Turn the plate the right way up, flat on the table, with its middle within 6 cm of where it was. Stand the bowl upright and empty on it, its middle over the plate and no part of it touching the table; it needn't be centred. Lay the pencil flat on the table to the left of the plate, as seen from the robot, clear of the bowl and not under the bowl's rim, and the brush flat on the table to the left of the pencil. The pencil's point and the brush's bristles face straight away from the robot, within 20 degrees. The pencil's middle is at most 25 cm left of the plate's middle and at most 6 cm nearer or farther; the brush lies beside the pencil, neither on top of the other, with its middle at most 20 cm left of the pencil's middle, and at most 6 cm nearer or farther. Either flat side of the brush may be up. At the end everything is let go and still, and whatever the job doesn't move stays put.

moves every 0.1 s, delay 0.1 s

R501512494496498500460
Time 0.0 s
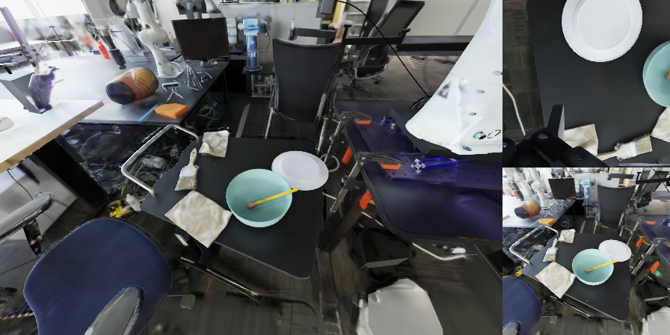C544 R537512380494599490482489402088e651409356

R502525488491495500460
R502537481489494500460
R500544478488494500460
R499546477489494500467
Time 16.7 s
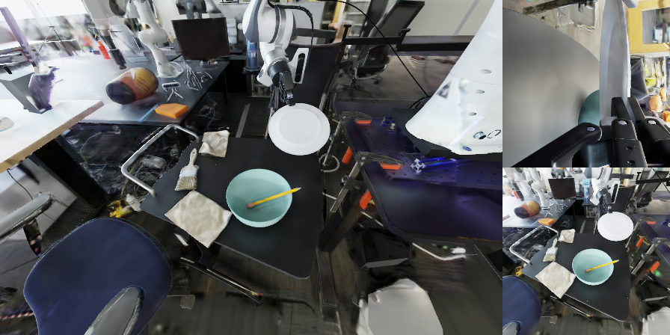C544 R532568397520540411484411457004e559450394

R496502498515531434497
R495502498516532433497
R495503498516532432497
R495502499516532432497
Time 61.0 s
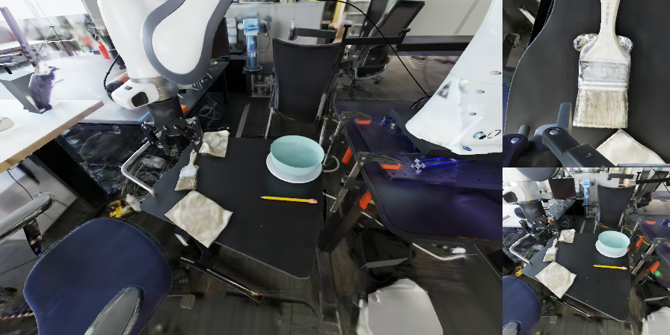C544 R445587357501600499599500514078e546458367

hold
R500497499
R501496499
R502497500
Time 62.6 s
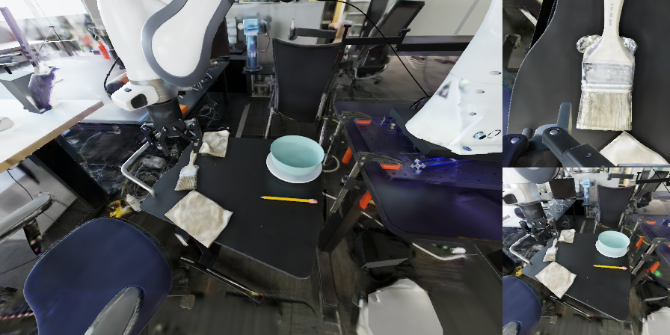C544 R444587356500600499599500513078e545460367

hold
hold
hold
hold
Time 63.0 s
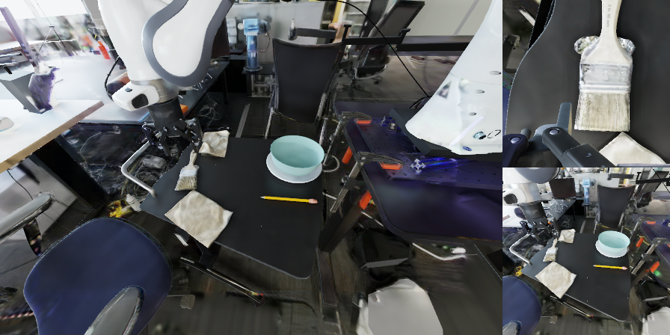C544 R445587357501600500599499513078e545460367

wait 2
R497512498
R495523497500499501500
R494537497
R492546496
R488548497
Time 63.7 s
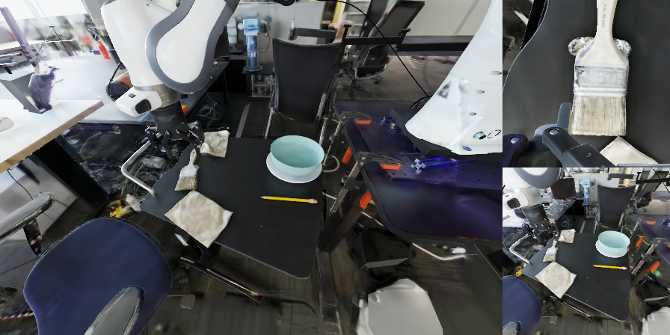C544 R447592356502600501599498513078e544462366

R485540498499499503500
R484534499499499503500
R484528499499499503500
R484525500499499503500
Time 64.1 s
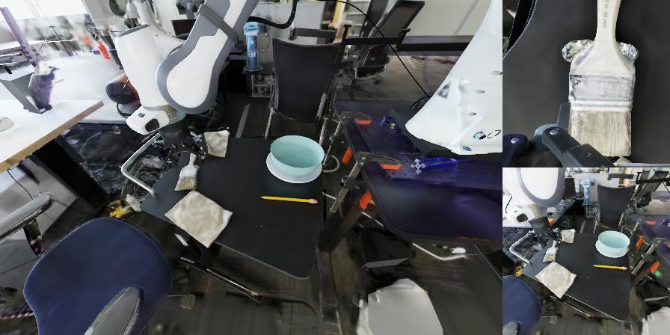C544 R447601356503600501599497514078e543468365

R485523500499499503500
R486522500499499503500
R487521499499499503500
R487521499499499503500
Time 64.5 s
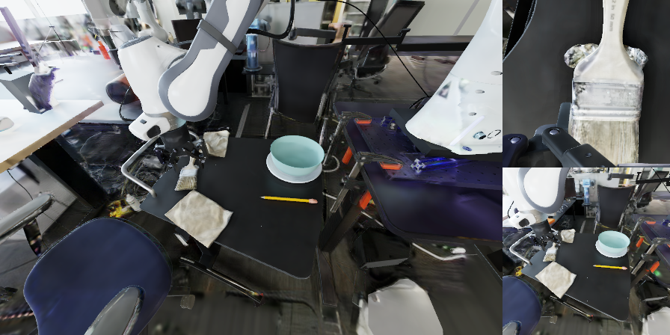C544 R446605356503600501599497513078e542472365

R487521499499499503500
R487519500499499503500
R488516500499499503500
R488513500499499503500
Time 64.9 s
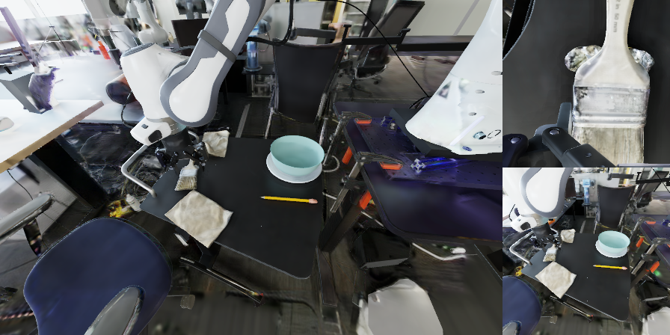C544 R446607356503600501599497513078e542474365

R488511500499499503500
R488510500499499503500
R489510500499499503500
R491510500499499503500
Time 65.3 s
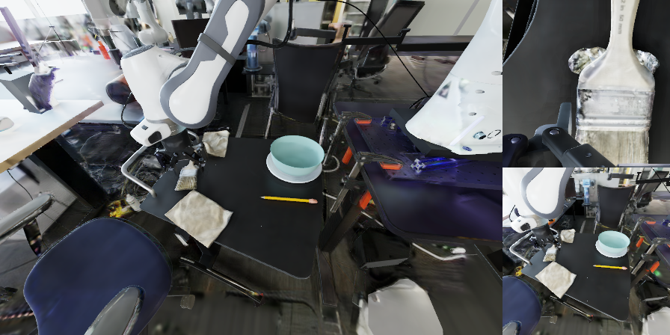C544 R445608356502600501599497513078e541476365

R493508500
R496504499
R497500499
R499497499
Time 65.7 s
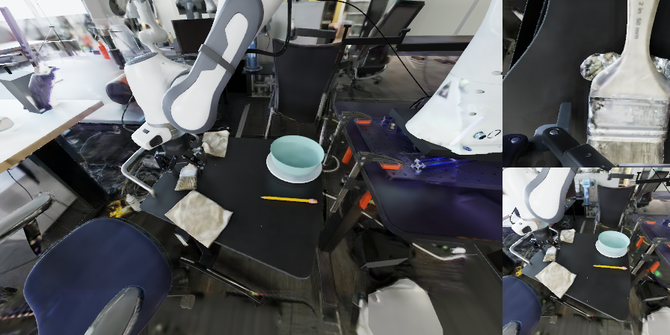C544 R443611356500600500599500514078e541479365

R500497499
R502498499
R503498499
R503498499
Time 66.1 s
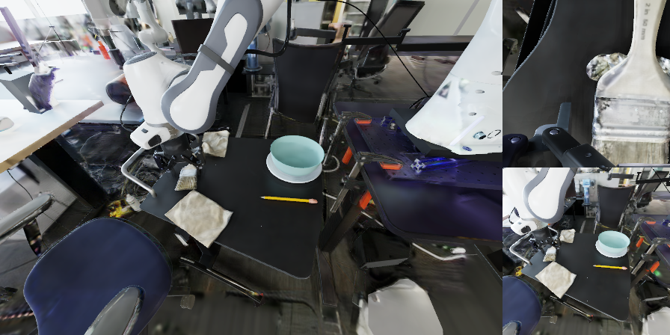C544 R442611356500600500599500514078e541479364

R503498499
R503498499
R503499500
R503499500
R503499500
R503499500
R503499500
R503498500
R502498500
R502498500
R501498501
R501498501
R501499501
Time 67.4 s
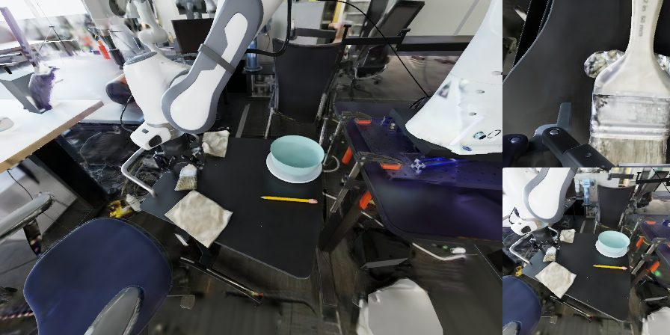C544 R443611356500600500599500514078e541479364

hold
R501500500500500500460
R501500500500500500460
R500500499500500500460
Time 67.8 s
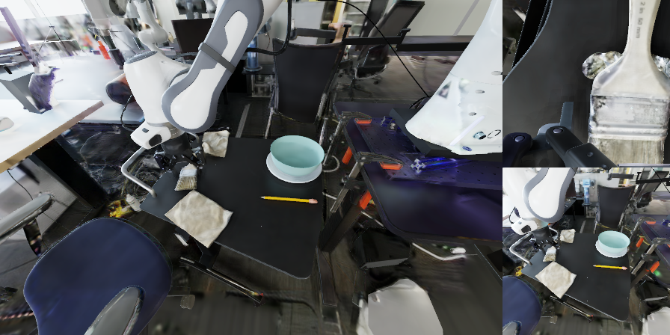C544 R443610356500600500599500514069e541479365

R499500500500500500460
R499500500500500500460
R500500500500500500460
R500500500500500500460
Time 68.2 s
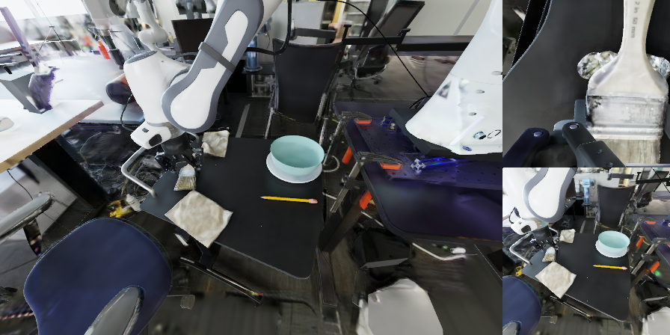C544 R443610356500600500599500514058e541478365

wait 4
R500485500
R500471499
R510461493500505500490
R520457488500511499490
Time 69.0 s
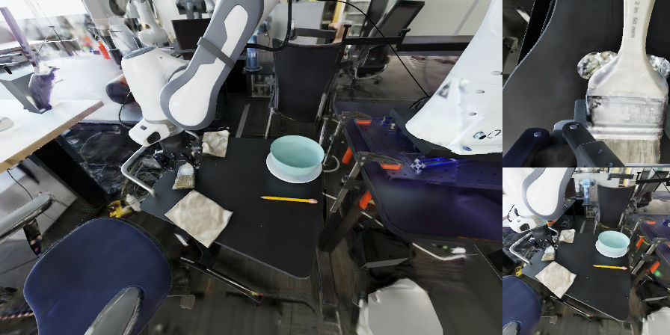C544 R442607356499600500599501514058e542476365

R532468482500519499490
R538479479499525499490
R540490477500528500490
R539497478501530501490
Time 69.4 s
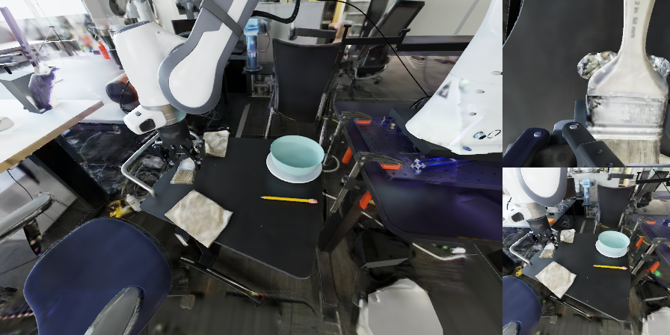C544 R449598351501600499600499498058e544464364

R537499480501531501490
R535498480501531502490
R533496481501531502490
R532495481502531502490
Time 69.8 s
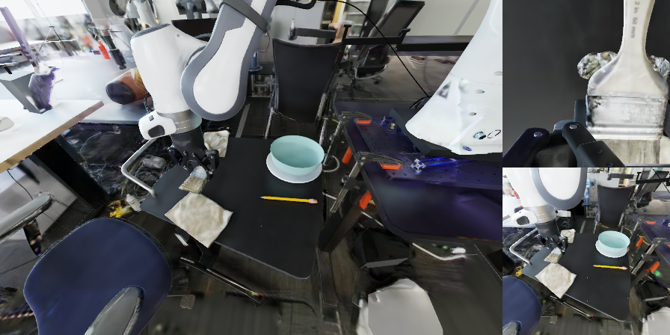C544 R460599344502600498595498470058e546456359

R531494481502531502490
R530494480502531502490
R530494480502531502490
R529494481502531503490
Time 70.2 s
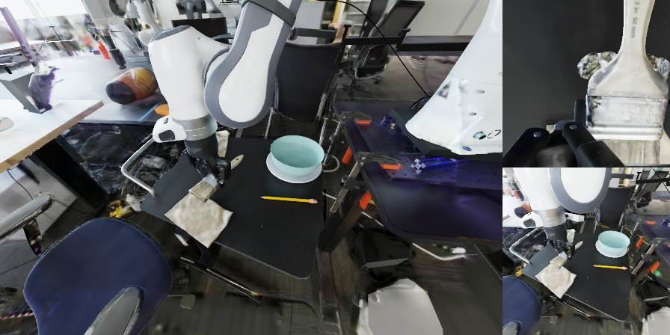C544 R471599337503600499582497443058e549450353

R529494481502531503490
R528494481501531503490
R528494480501530503490
R527494480501530503490
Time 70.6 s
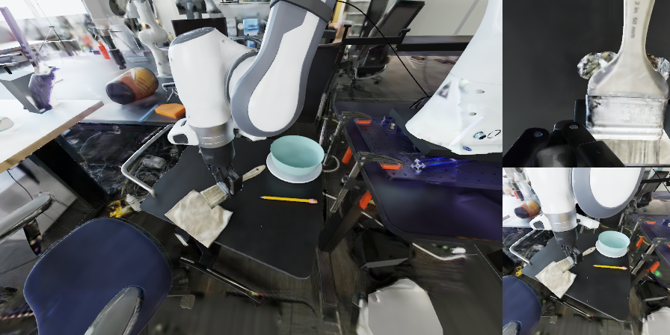C544 R481599331503600499562498422058e552445347

R526494480502530503490
R526494480502531503490
R525495479502531503490
R525495479501531503490
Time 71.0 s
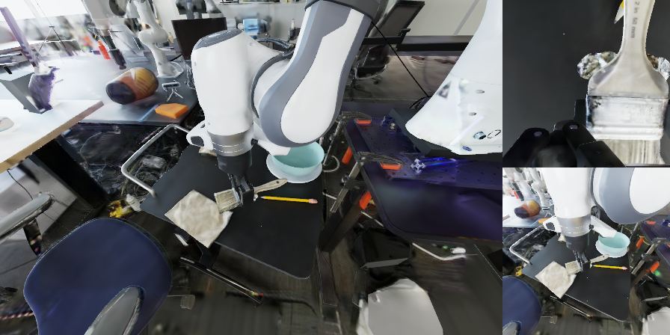C544 R491600325503600499537498407058e555441340

R525495479501530503490
R524495480501530503490
R522501481501529503490
R519505483501526503490
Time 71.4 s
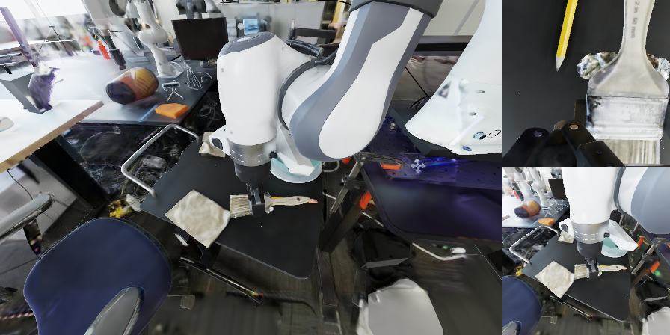C544 R501600318503600499509499400058e559439334

R511506487501520503490
R503511492501513503490
R496513496501508504490
R492516497501505504490
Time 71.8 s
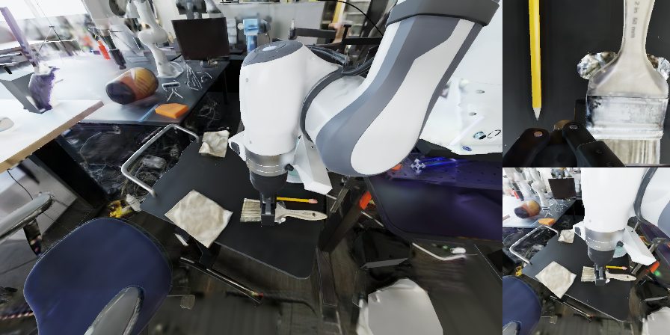C544 R508602314503600499492499400058e560439329

R491518497501503503490
R491519496501502503490
R489516494501502503490
R487516493500502503490
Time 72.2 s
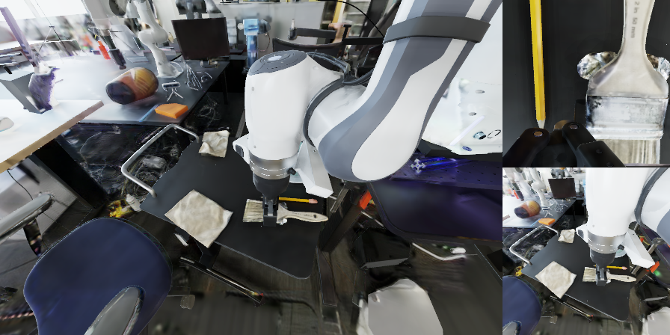C544 R510605316503600500490500400058e559441329

R486516492500502504490
R485517492500502504490
R485515492500502503490
R485513492500502503490
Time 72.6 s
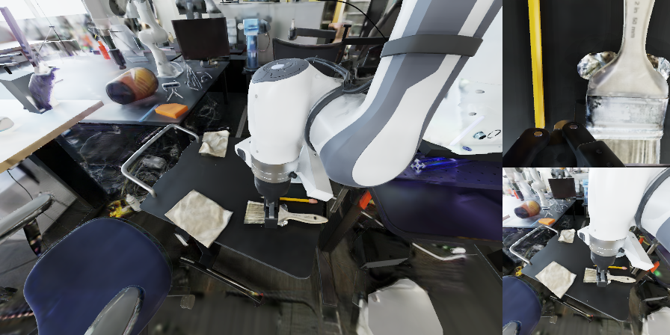C544 R511607316503600500490501400058e559442328

R484511492500502503490
R484509492500502503490
R484508492500502503490
R485508493500502503490
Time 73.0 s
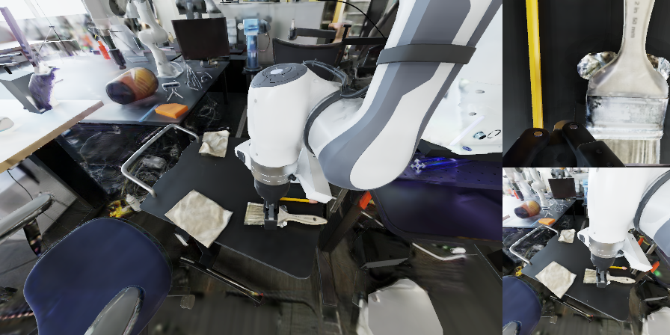C544 R510608315503600500490501400058e558443328

R487508494500502503490
R492506497
R495504499
R498501501
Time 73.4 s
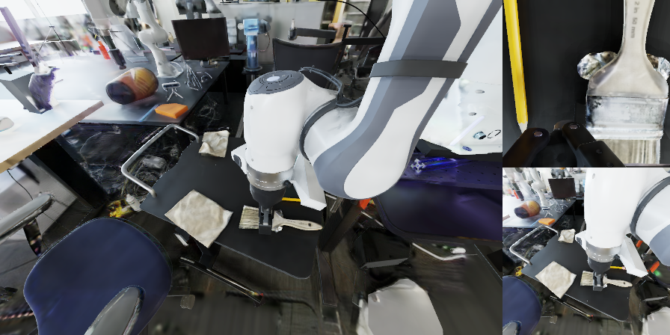C544 R507610313500600500488500401058e557446326

R499499502
R500497502
R501497502
R502497501
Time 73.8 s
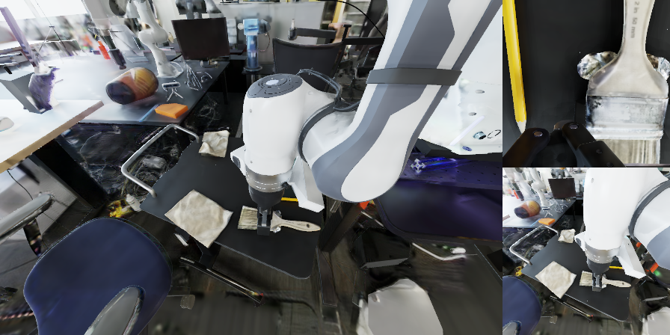C544 R506610313500600500488500401058e557446326

R502497500
R502497500
R502497500
R502497500
R502497500
R502497500
R502497501
R502498501
R502498501
R502499501
hold
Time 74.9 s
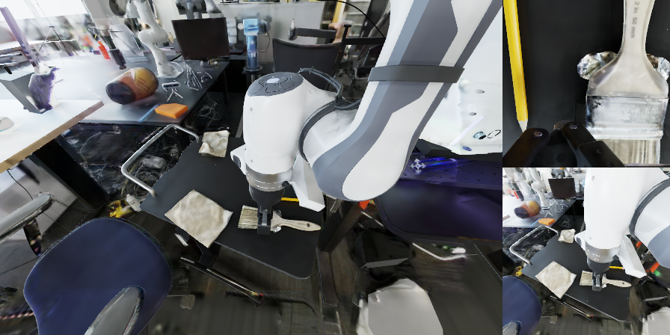C544 R506610314500600500488500401058e557446326

hold
hold
hold
R499500500500500500520
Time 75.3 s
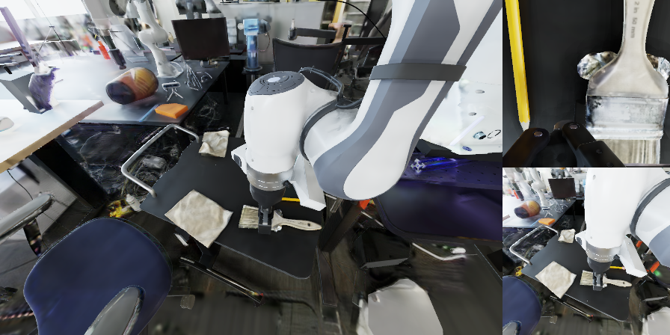C544 R507610314500600500488500401058e557446326

R499500500500500500520
R499500500500500500520
R499500500500500500512
hold
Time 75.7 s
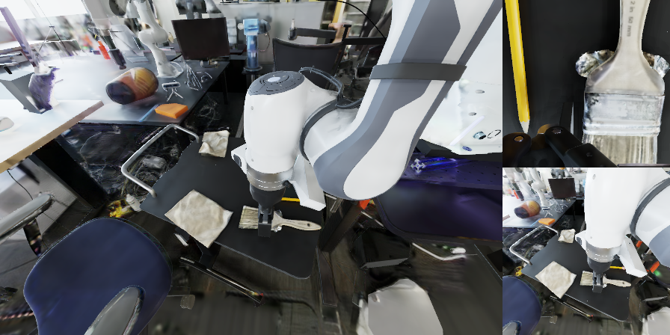C544 R507610314500600500488500401077e557446326

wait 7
R500489500
R500477499
R502458501
R506442504
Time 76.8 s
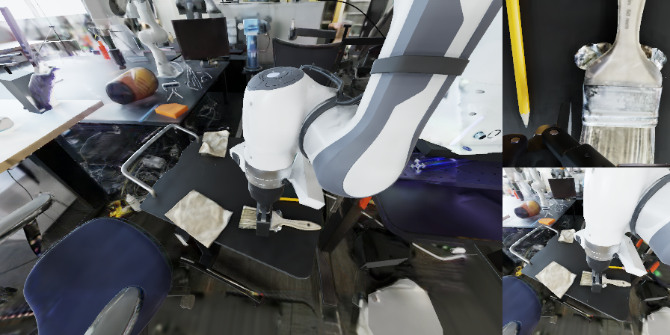C544 R505606314498600500488500401078e560442327

R513432510
R519427515
R525427520
R528429523
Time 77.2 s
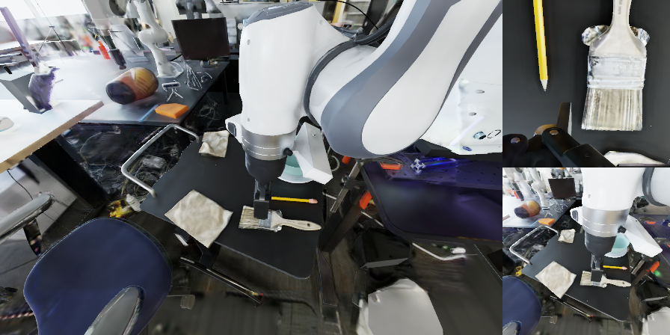C544 R505588317498600500487499401078e569429331

R527439522
R525447519
R520465512
R515480506
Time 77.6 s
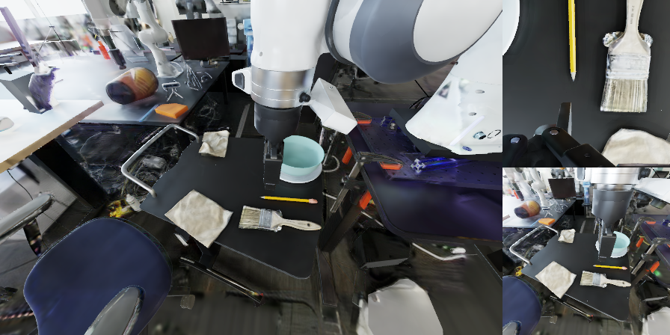C544 R510572323499600499488499401078e580418337

R511492502
R507498500
R504500500
hold
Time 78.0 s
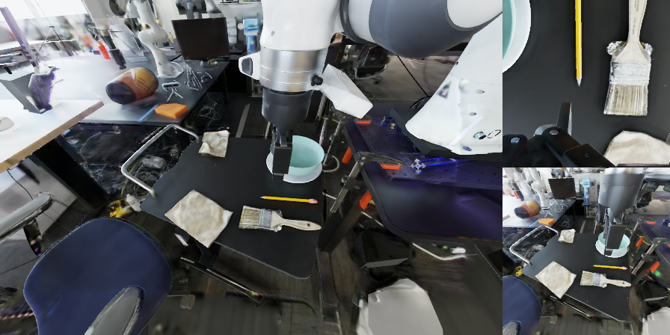C544 R513570323499600500488500401078e584415339

hold
R498499501
R498499500
R498499499
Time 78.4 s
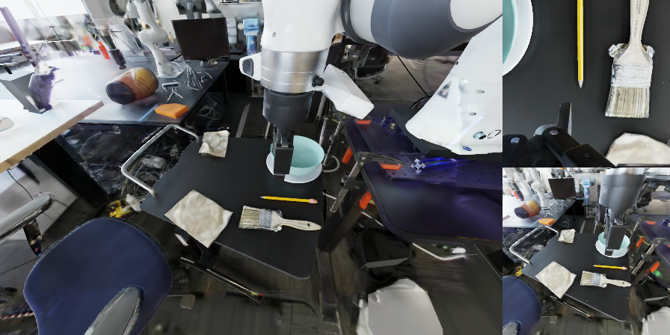C544 R513570323500600500488500401078e584415339

R498499499
hold
hold
hold
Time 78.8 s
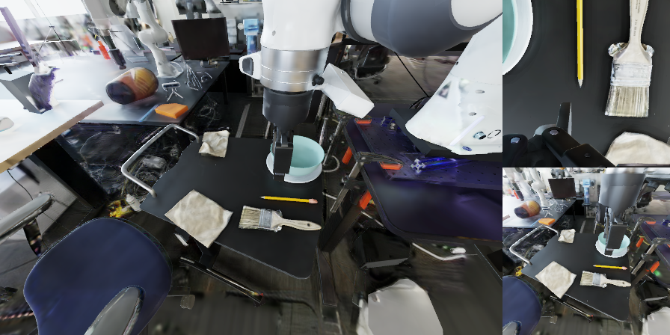C544 R513569323500600500488500401078e584415339

hold
hold
hold
hold
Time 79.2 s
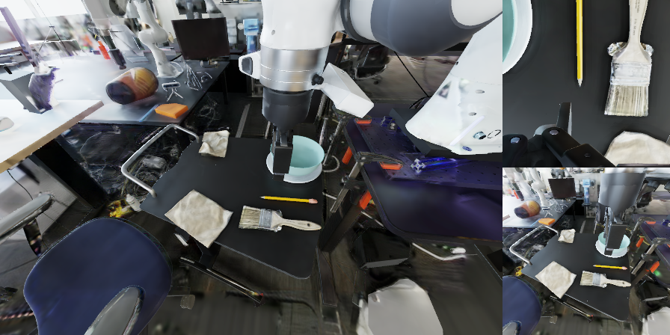C544 R513569323500600500488500401078e584415339

hold
hold
hold
hold
